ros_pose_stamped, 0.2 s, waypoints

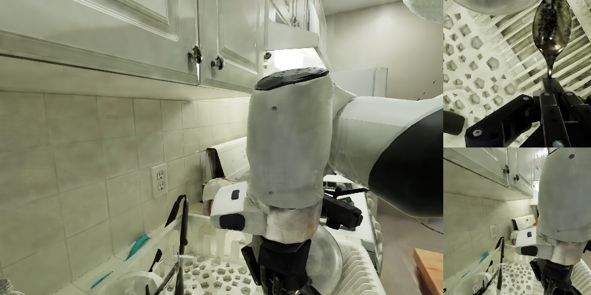R 431 238 99, 6 -18 -98, -90 41 -14, 6. Camera 362 529 401, 47 -87 -17, -88 -48 -2
pose: {position: {x: 0.4307, y: 0.2385, z: 0.0993}, orientation: {x: 0.533, y: -0.841, z: 0.095, w: 0.022}}
gripper: {position: 0.0058}

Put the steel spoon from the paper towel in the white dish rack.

pose: {position: {x: 0.4403, y: 0.2412, z: 0.0755}, orientation: {x: 0.534, y: -0.841, z: 0.089, w: 0.011}}
gripper: {position: 0.0001}
